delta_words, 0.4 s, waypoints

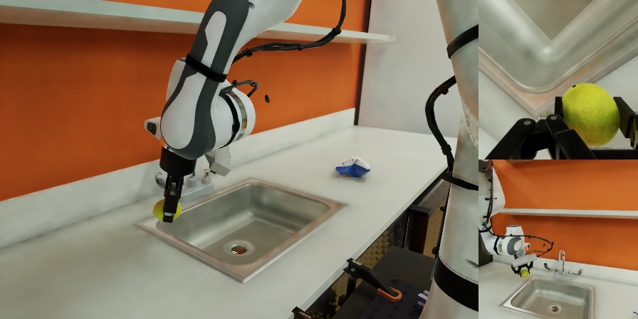R -157 338 733, -23 95 21, 7 23 -97, 54. Camera 526, 0 29 96, 100 0 0

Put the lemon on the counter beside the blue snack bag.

R right 142 up 17 away 100 cw 13 tipleft 1 close 10
